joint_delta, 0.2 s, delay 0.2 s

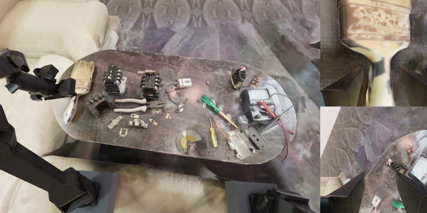R joints -8 73 84 -51 -7 54, 353 -309 309, 77 1 -64, -54 -51 -67, 39. L joints 34 113 80 -54 23 30, 345 432 40, 26 -29 -92, 2 -95 31, 45. Camera 51 45 590, 43 3 -90, 6 -100 0

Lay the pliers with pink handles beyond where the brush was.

R500500500500500500501 L539469595359502543499
